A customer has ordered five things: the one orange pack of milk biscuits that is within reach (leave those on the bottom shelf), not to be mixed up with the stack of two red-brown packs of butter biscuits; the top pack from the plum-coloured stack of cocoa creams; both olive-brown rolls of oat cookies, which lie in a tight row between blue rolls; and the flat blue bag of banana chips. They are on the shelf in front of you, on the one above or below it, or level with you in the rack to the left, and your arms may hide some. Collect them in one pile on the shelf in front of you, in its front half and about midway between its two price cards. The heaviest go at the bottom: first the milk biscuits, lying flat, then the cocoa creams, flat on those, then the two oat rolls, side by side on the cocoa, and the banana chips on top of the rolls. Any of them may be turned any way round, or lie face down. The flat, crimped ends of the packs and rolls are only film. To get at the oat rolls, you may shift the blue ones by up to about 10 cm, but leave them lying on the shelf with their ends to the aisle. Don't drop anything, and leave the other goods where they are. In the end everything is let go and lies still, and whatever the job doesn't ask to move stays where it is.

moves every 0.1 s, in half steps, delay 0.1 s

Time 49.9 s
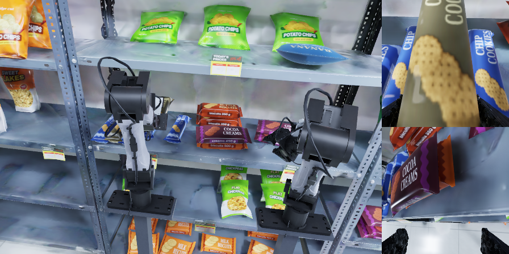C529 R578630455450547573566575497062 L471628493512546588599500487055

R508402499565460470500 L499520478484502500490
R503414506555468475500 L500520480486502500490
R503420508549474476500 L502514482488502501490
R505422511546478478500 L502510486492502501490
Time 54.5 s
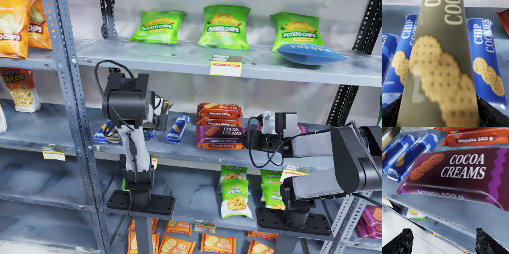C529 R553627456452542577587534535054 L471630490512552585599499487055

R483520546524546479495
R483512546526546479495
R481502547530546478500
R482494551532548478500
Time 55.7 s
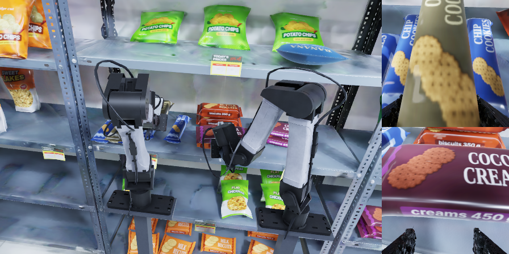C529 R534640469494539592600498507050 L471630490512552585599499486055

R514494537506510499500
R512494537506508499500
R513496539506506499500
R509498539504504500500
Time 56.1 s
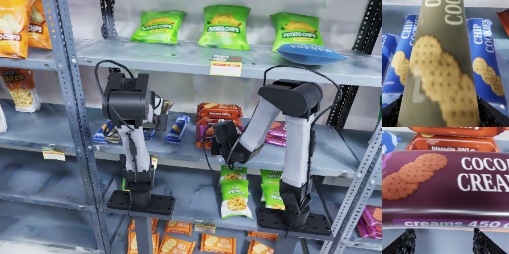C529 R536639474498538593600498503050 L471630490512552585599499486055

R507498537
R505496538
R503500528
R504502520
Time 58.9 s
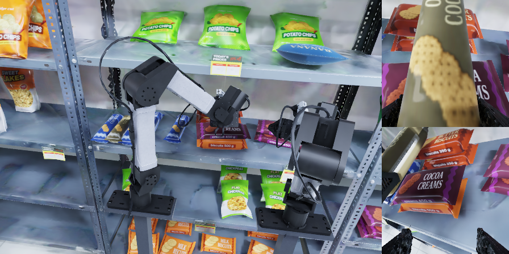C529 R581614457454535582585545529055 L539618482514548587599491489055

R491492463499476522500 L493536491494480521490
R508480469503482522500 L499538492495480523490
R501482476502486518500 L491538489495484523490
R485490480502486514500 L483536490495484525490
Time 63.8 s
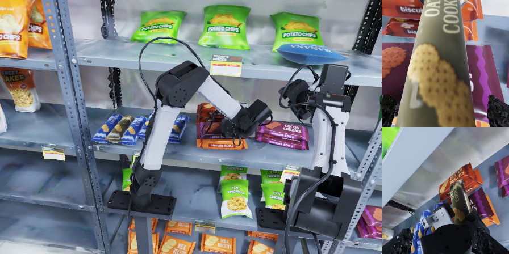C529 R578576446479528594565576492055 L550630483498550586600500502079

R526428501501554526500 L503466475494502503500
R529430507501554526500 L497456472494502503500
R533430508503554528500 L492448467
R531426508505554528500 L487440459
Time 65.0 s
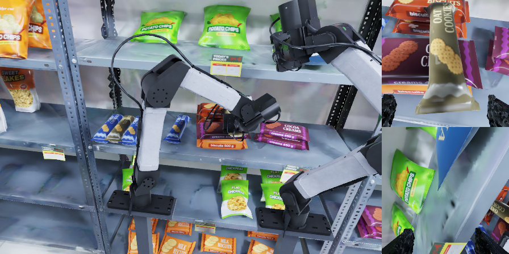C529 R568541447512528595529591470052 L547615466503551586600496499079

R541502489504528498500 L402518490485510508500
R535498488506520497500 L402520490485512508500
R527494491506514499500 L406516491487512506505
R521492493506512499500 L412516492488514503505
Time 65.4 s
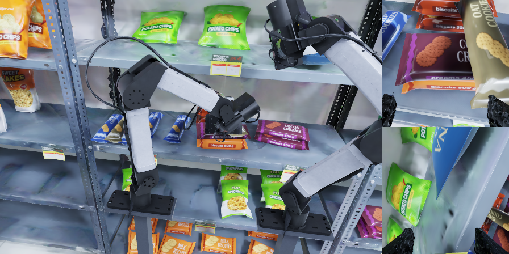C529 R570542447521529593527590466052 L531617465501554584600498500080

R517492494506510499500 L413522494488514503500
R512496497504506498500 L413524494488514503500
R506498497 L417524496490516503500
L419526496491516505500
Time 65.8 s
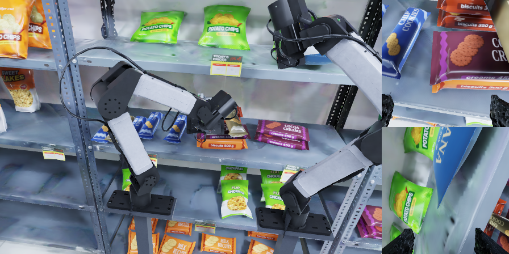C529 R572541446525527593525591467052 L516618466501555583600498500084

R496504502 L421526495493518505500
R494504503 L425528495493518505500
R494504503 L427528495492520503505
R494504503 L431528494492522503505
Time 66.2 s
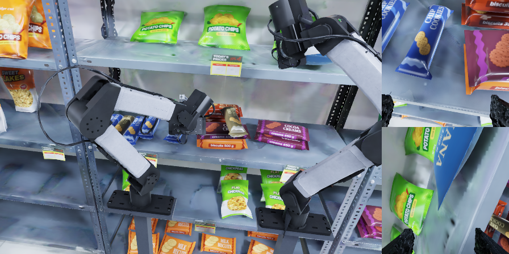C529 R573540445526526593525591467052 L500621467499556583600499502085

R496504502 L435530494492522503500
R496502502 L439530493492526503500
L443530493494528501500
L447530492494530501500
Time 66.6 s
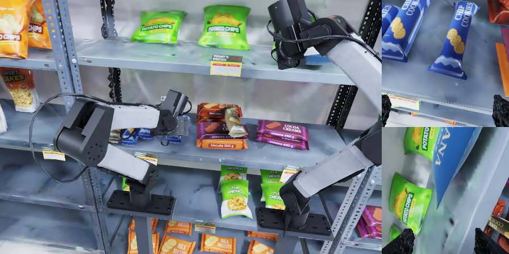C529 R573541446526527593526591467052 L483623468496558582600500505088

L453528494496532500500
L459526495496534498500
L461524497498536498505
L464520498500538498505
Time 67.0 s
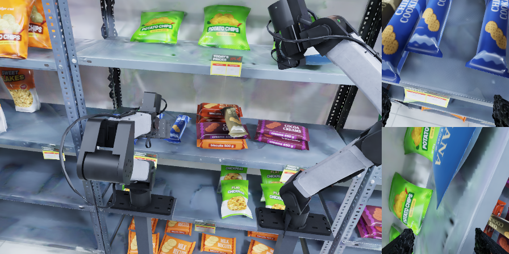C529 R573541446526527593526591467052 L467628468494561579600501507089

L466518500502540498500
L466518502504540498500
L466516504504540498500
L467506508510540497500
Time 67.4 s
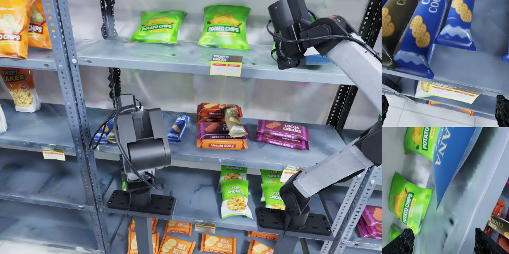C529 R573541446526527593526591467052 L452632467495565576600500506092

L461492513514540498500
L454476522518538502500
L449470526521536506500
L447470527523534505500
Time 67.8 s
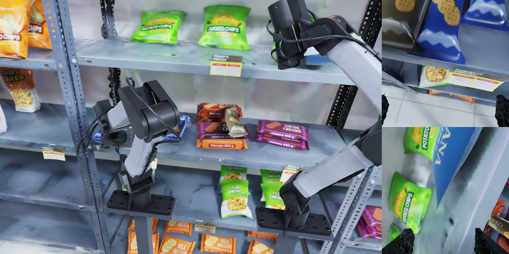C529 R572541446526527593526591467052 L440639465502570571600496502092

L450476522521532504500
L458476519519530504500
L470474520519528504500
L492474517518524502500
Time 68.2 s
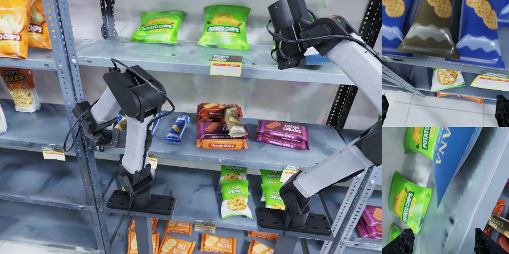C529 R572541446525527593526591467052 L428640467504570572600498497092

L499478512518522498500
L501480510516520496500
L495478511516518496500
L497476512516516496500
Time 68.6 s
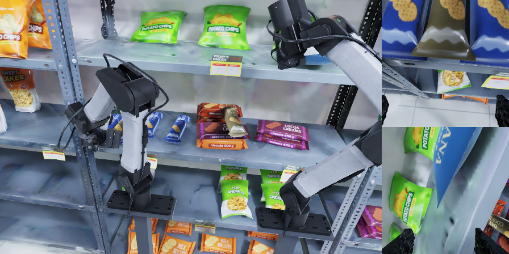C529 R572541446525527593526591467052 L423640467505569572600500494092

L503478510515516494500
L505480507513516492500
L505480507513516492500
L507480507513516492500
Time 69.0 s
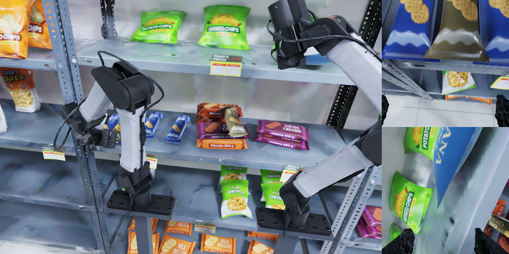C529 R572541446525527593526591467052 L420640468504569573600501493092

L515482506513514490500
L523482503513514490500
L527482503513514488500
L525480503513514490500
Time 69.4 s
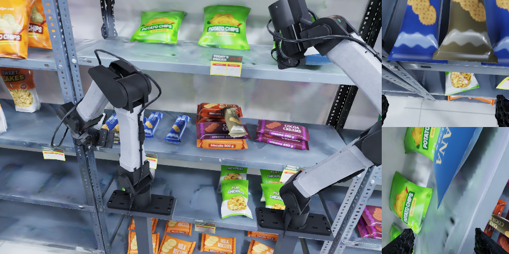C529 R572541446525527593526591467052 L418640469504568573600502492092

L525480503513514490500
L525482503513514488500
L525482505511512491500
L523484505509510491500
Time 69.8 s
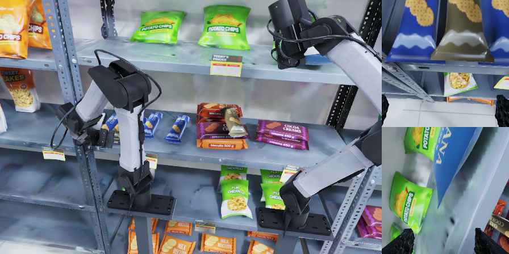C529 R572541446525527593526591467052 L418640468507567574600501490092

L519488506507508493500
L513490505505504495500
L506492503
L502494502
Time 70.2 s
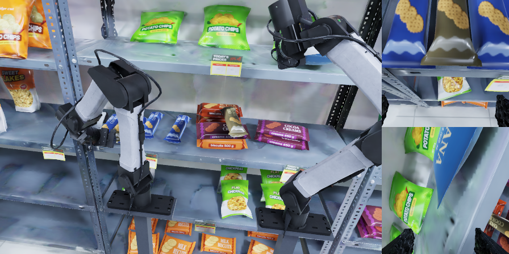C529 R572541446525527593526591467052 L421639469512565576599498487092

hold
hold
hold
R506506515505510505500 L501506510504500500500
R510512531509518511500 L505514522506500499500
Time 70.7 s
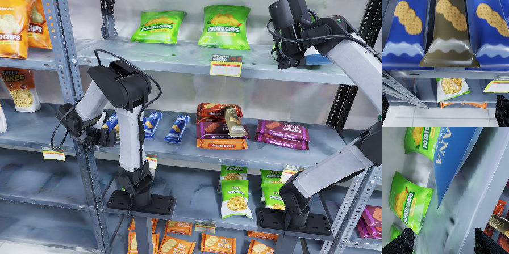C529 R572541446525526593525591467052 L421638469512564576599497486092

R514520547512526513506 L508522529508500501500
R512526553512528515506 L510534533510498499500
R511520555514528516507 L516546530507498495500
R511518555514528518500 L516548530507496493500
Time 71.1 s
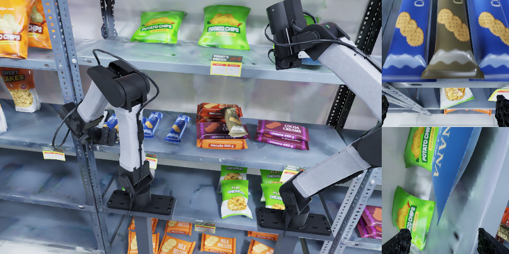C529 R575542451535523591517594470058 L421639473512561578599500485092

R508520553512526515500 L512542533509496495500
R512520549510524513500 L512538535512496497500
R515518542507522509500 L510532537510496499500
R519518542507522507500 L511526541510496499500
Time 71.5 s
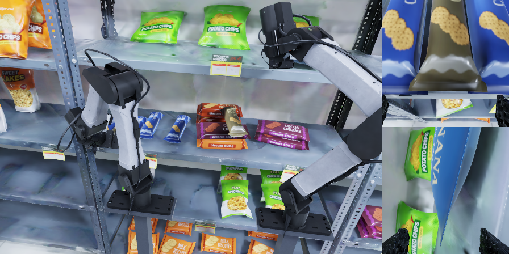C529 R576544459543522587508596472060 L423644478513558581599498485093

R521516538507522507500 L507518545508496499500
R519518540505520507500 L505518546506494499500
R517520540503520506500 L502518546502494500500
R518520536502518504500 L496512551502492502500
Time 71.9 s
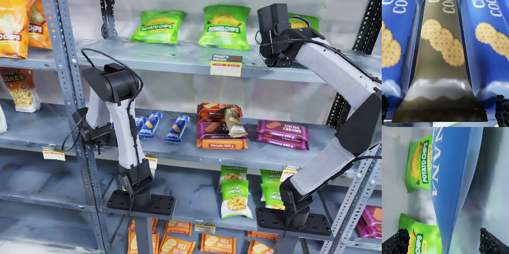C529 R579545465550521584502597474060 L426646484515554583599497484093

R520514534504518503500 L491506556504492503500
R522510530505518505500 L487502560507492505500
R522512532504518503500 L485500560507492505500
R522512532504518503500 L485500562507490505500
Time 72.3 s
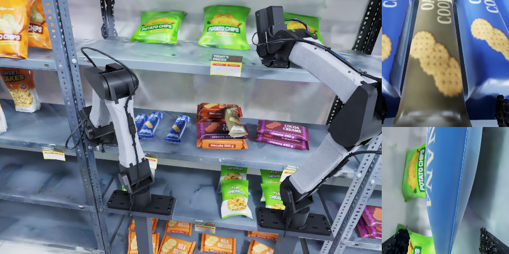C529 R581547469555521580500597474060 L428647490517554583598495483093

R517504522504514503500 L484500552507490507500
R513500510504510503500 L483500542507490507500
R509496505504508503500 L481500528507490507500
R508498501504508503500 L480500520505490505500
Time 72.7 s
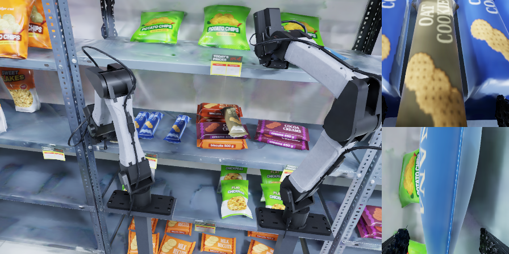C529 R583549473558522578498597474060 L429647496517553583598495483093

R508500501504508502460 L480500519505492507500
R508502503502508502460 L480502519505492507500
R508502503502506500460 L482502518505492507500
R506502501502506500474 L482502518505492507500
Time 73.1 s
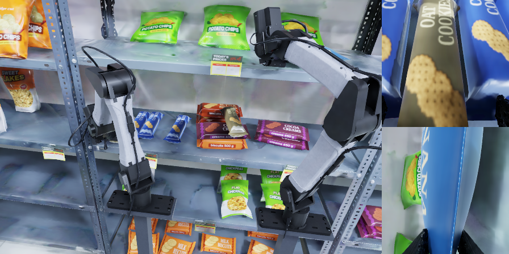C529 R583548473559521578497597476024 L429647496516552584599495484093

R504502500502504502477 L484498514505494507500
R502502500500502500477 L487496512505496505500
R502502500500502500477 L491494507503498506500
L495496505502498504460
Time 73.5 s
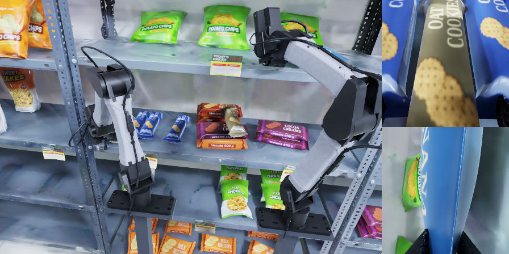C529 R584548473560521577496597477023 L427648498513552585599497486093

L498496502502500502460
L502498500500500500460
L502500498500502498460
L502500498500502500460
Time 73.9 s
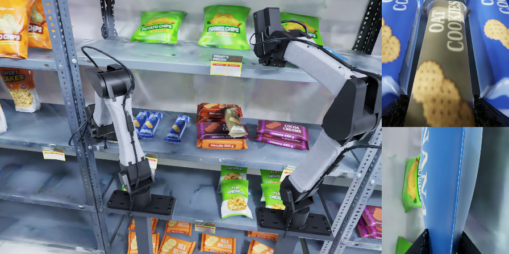C529 R584548473561521577496597477023 L426647499512551585599499487056

L502500498500502500460
L502500498500502500460
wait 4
R498486496502496498490 L503482496
R495472495503494496490 L503462494
R495456491505492493490 L503444492
